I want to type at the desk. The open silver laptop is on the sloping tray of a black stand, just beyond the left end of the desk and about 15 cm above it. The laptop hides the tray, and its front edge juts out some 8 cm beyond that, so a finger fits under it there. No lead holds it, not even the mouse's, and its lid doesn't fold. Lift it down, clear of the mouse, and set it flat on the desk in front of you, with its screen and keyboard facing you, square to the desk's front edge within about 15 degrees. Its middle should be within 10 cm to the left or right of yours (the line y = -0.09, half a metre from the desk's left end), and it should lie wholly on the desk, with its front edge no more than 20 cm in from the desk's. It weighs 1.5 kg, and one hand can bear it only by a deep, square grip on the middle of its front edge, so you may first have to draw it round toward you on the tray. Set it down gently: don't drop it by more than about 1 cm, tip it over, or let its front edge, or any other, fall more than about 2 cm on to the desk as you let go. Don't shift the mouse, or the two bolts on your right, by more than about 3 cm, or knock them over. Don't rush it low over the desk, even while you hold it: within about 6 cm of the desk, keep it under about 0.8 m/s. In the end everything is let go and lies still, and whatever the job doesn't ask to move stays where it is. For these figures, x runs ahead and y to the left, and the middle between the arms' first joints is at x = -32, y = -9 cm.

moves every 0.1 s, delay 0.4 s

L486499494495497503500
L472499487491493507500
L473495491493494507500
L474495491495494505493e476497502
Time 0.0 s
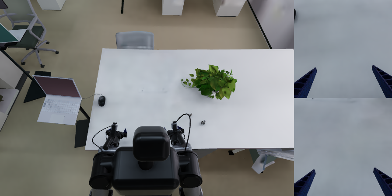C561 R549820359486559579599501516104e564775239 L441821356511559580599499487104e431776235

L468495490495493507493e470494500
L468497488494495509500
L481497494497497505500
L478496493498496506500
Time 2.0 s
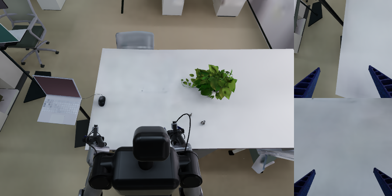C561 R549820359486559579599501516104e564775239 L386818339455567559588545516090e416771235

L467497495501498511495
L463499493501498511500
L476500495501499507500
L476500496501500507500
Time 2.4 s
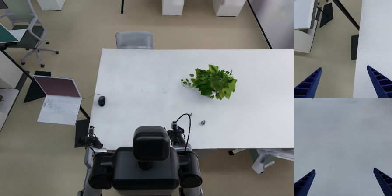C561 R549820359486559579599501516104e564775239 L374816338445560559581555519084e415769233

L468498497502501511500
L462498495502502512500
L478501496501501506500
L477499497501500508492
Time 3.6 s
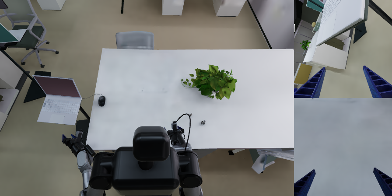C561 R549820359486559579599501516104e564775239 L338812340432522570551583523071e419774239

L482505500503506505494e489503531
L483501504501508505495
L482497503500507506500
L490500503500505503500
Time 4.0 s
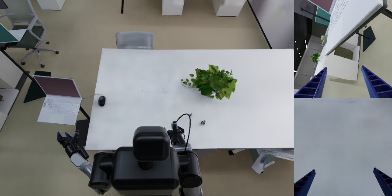C561 R549820359486559579599501516104e564775239 L328810343437511577540589520066e428783256

L491499503500504502495
L492498503499505503495
L492498502499504503500
L494499502499504502500
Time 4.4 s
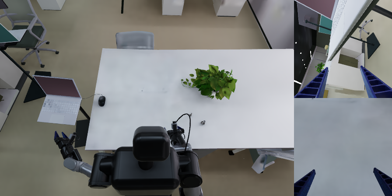C561 R549820359486559579599501516104e564775239 L322810345445506583534592517061e421783265

L494499502500504502500e483492499
L493498502500504502500
L496502502498504501500
L497500500
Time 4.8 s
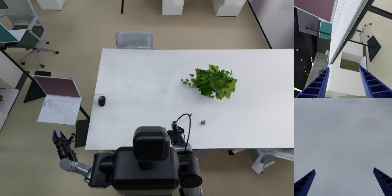C561 R549820359486559579599501516104e564775239 L320810346451505587531594512057e415780267

L499500501
hold
hold
hold
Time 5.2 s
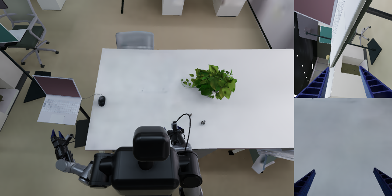C561 R549820359486559579599501516104e564775239 L317809347455504589529595510057e408777267

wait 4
L502499513497504503500
L504498526493507506500
L504498530494506505493
L503500524496503502493
L502501519
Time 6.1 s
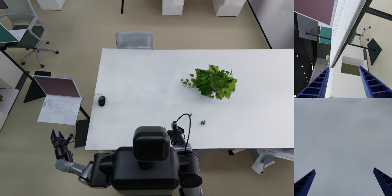C561 R549820359486559579599501516104e564775239 L317809348456505590529595509057e407777268

L501500510
L500499509
L500500509
L501499510
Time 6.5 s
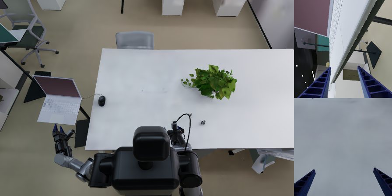C561 R549820359486559579599501516104e564775239 L319808359462508592524597501051e404775272

L500500507
L500500507
L500501506
L501501506
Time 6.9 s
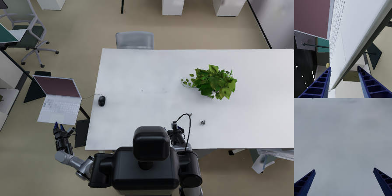C561 R549820359486559579599501516104e564775239 L319808363462508592524597501051e404774274

L500500506
L500500504
L500501501499500501460
L500502500499500501460
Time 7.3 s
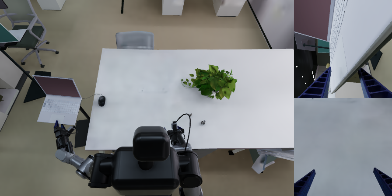C561 R549820359486559579599501516104e564775239 L320807366462508592524597501051e404774276

L500502500500500500465
L499499500500500500476
L499498500500500500476
L499499500500500501476
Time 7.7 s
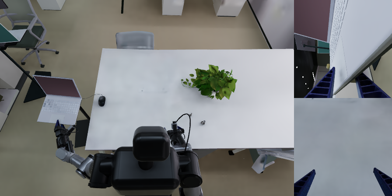C561 R549820359486559579599501516104e564775239 L320807367462508592523597501031e404774277

hold
hold
L499498500
L499498500
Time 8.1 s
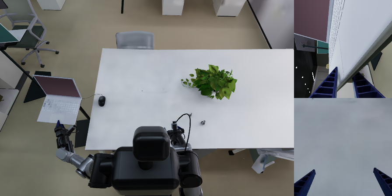C561 R549820359486559579599501516104e564775239 L320808367462509592523597500026e404774277

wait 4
L508499499500495499490
L518499498500490498490
L525500499500489499490
L524501498500489500490
L500500500500500500490
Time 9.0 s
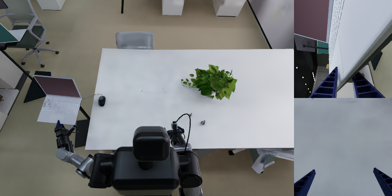C561 R549820359486559579599501516104e564775239 L320807367461509592523597501026e405775276

L500500500500500500490
L494500495499493499490
L507503500
L502502498
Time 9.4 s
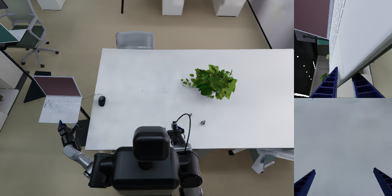C561 R549820359486559579599501516104e564775239 L325808367454509588524597503026e415780273

L501503499
L501503499
L501503499
L505501498500498500490
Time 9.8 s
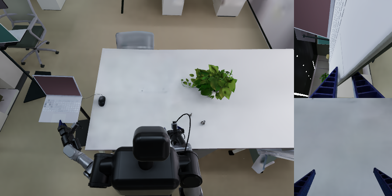C561 R549820359486559579599501516104e564775239 L324807367451509586525597504025e414780273

L508499498500496500490
L513499499500494499490
L516500499500493499490
L519501499500492499490
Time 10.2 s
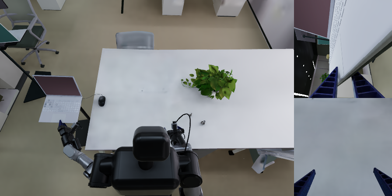C561 R549820359486559579599501516104e564775239 L324807367450509586525597504025e416781272

L521501500500491499490e516504486
L523500502500490498490e512502486
L525501504500490497490
L525501504500490499490
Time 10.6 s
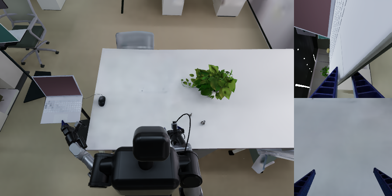C561 R549820359486559579599501516104e564775239 L329806366442510581526596506025e422783270

L524500505500491499490e512502502
L515499505501495499490e496499495
L512498504500496500490
L514499504500494499490
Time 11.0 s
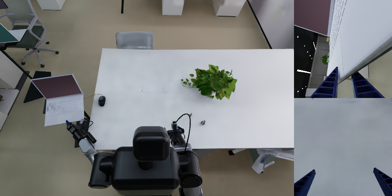C561 R549820359486559579599501516104e564775239 L337807366430512571526596510025e428784267

L515499506501495498490
L510499505501497499490e492499499
L508499504500497500490e486498496
L508501503499498500490
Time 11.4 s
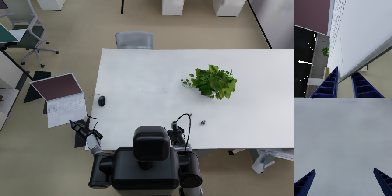C561 R549820359486559579599501516104e564775239 L343807367424513564526596512025e430785267

L508502504500498499490
L509501504501498499490
L509501504501498499490e489498501
L509501504500497499490e484497500
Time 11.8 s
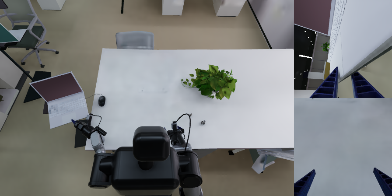C561 R549820359486559579599501516104e564775239 L347806368420513559526596514024e430785269

L506501503
L503502502
L502502502
L502502502
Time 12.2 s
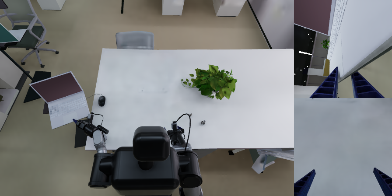C561 R549820359486559579599501516104e564775239 L349806369418513556526595516024e429785270

L502502502
L502502502
L502501502
L502501502
L502501501
L501500501500501499519
L501500501500501499519
L500498500500500501514
L498498498
L498500498
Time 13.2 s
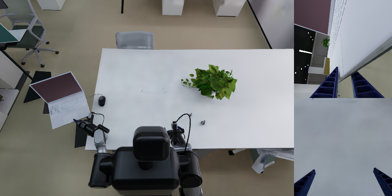C561 R549820359486559579599501516104e564775239 L350806369417514555527595516026e427784270

L498500498
L499500498
L498500499500507504500
L498500499499514508500
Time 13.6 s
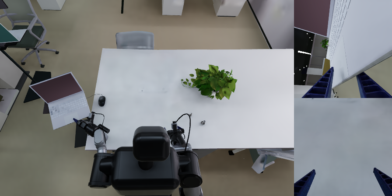C561 R549820359486559579599501516104e564775239 L351806370418514556527595516042e427784270

L497501499498516511500
L496503499499516511500e465485478
L496504499499516510500e461482483
L497505499498516510500
L495506501499516510500
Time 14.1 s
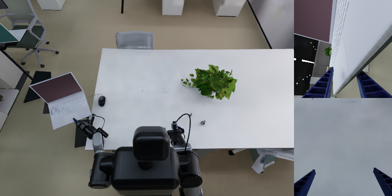C561 R549820359486559579599501516104e564775239 L351806370425507566522597514042e422782265

L493506501500516511500
L488505505501515510500
L484504508501513508500
L488503505500507506500
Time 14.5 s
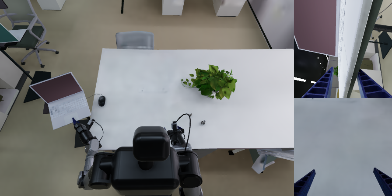C561 R549820359486559579599501516104e564775239 L349805371446494584508599512042e406775261

L493503506498502503500
L496501510
L495499511
L496500508
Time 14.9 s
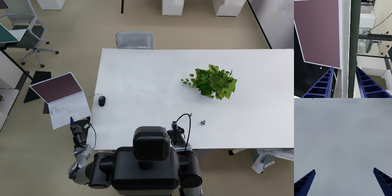C561 R549820359486559579599501516104e564775239 L344806373461486591501599515042e397769268

L497501506
L498501506
L498500506
L498500506
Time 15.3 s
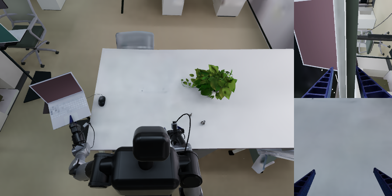C561 R549820359486559579599501516104e564775239 L343805377463486592499599514042e397769274

L498501505
L498501503500500500460
L499501500500500500460
L501501500500500500474
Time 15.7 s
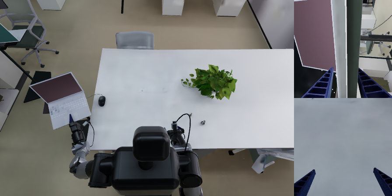C561 R549820359486559579599501516104e564775239 L342805379463486592499599514042e397769277

L501499500500500500483
L501499500500500500483
L500499500501500500483
hold
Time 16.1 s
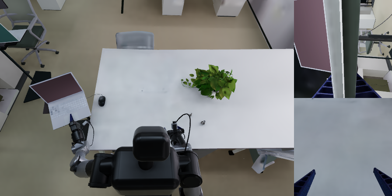C561 R549820359486559579599501516104e564775239 L341806380462487592499599514019e397769278

hold
hold
hold
L501490498
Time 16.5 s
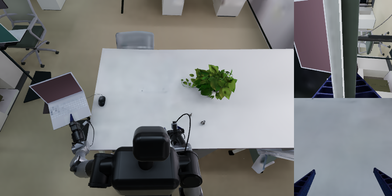C561 R549820359486559579599501516104e564775239 L341806380463487592499599514019e397769278

L503480497
L505472497
L504465499
L501469501504500501490
L498477502504500502490
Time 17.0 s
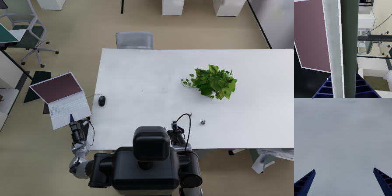C561 R549820359486559579599501516104e564775239 L342805380462489592499599512019e396768275

L497485502503500502490
L497486503503500502490
L497484503504500502490
L497484503504500502490
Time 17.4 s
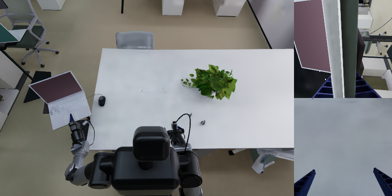C561 R549820359486559579599501516104e564775239 L344800378462491592501599510019e394766266

L498487503503500502490
L499492502
L500495501
L500496501
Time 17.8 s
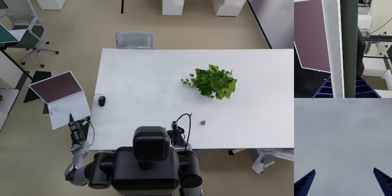C561 R549820359486559579599501516104e564775239 L344799378462490592501599511019e393766266

L500497501
hold
hold
hold
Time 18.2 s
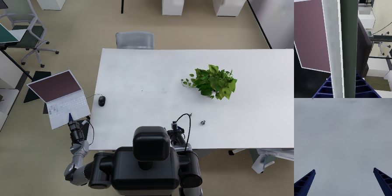C561 R549820359486559579599501516104e564775239 L343797379462488592500599513019e393766266

hold
L514498505
L528496511499501500490
L536498513498502499490
L534501510498502499490
L533501510498502498490
L534501511498501498490
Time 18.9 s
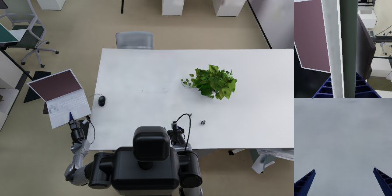C561 R549820359486559579599501516104e564775239 L347794380463487592497599513019e394767265

L536502510498502498490
L537501510497503498490e513509496
L537502510497503498490
L540502509498503498490
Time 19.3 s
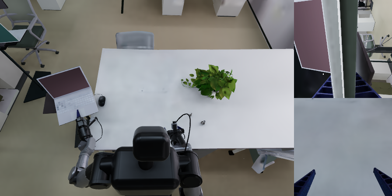C561 R549820359486559579599501516104e564775239 L361793385465489593497599511019e399770263

L542504508497503498490
L540502508497503498490
L540502506497504497490
L542502505497505497490
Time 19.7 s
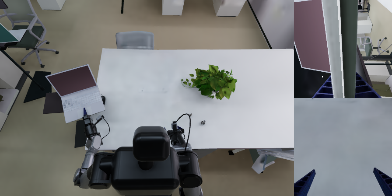C561 R549820359486559579599501516104e564775239 L374792388467492594497600507019e405775261

L543502504497505497490
L545503504497505497490
L548505504497505497490e508502498
L549505504496506497490e503501499
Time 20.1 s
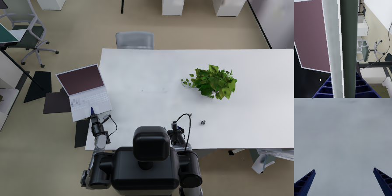C561 R549820359486559579599501516104e564775239 L388793390469496595498600503019e414779260

L549505504496507497490
L551504505497507497490
L550506504496507497490
L550506504496507497490e501501505
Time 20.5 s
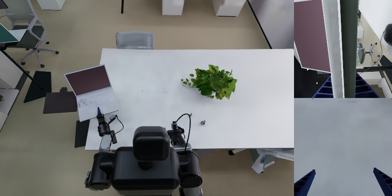C561 R549820359486559579599501516104e564775239 L402794390470502595499600498019e420781258

L552503504497507497490e499501507
L553503505497508497490
L553504505496508497490
L552504504496508497490
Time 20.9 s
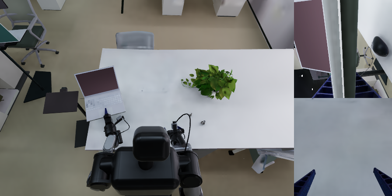C561 R549820359486559579599501516104e564775239 L415798389473510596501599490019e422782258

L552504503497508497490e504502511
L553504503497508497490e503502514
L553504504496508497490
L553505504496508497490
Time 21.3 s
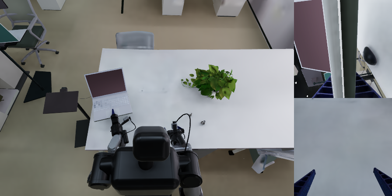C561 R549820359486559579599501516104e564775239 L430802389477518596502598482019e423783261

L552506503496508497490
L552507502496508497490e506502518
L552507502496508497490e503501521
L552506503496509498490
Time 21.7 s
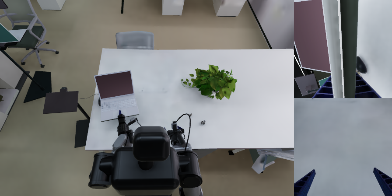C561 R549820359486559579599501516104e564775239 L444806388482527595503596473019e426784266

L552507502496509498490
L549508501496508498490
L538503502499506498490e501499518
L533502502500506497490e496497520
